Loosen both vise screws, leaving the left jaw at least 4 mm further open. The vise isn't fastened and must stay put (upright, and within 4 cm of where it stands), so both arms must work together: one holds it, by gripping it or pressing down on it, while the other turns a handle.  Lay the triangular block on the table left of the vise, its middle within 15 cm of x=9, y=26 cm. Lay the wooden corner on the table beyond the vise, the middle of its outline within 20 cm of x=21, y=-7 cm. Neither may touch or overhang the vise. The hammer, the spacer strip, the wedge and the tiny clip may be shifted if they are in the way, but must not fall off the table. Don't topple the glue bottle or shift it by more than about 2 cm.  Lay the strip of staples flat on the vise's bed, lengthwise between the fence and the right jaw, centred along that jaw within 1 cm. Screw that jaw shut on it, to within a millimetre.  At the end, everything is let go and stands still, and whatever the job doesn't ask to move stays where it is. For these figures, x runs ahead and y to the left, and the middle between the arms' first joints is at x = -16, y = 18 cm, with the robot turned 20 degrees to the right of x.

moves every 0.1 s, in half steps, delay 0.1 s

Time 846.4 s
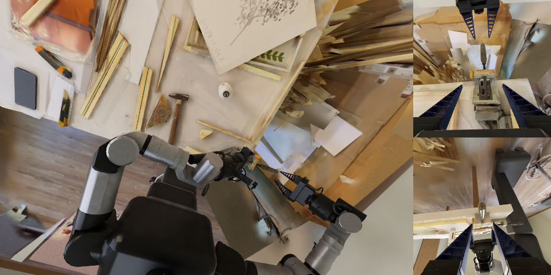C614 R585673122440578519461493408048e586595070 L551675138571563468458501409098e444617188

done
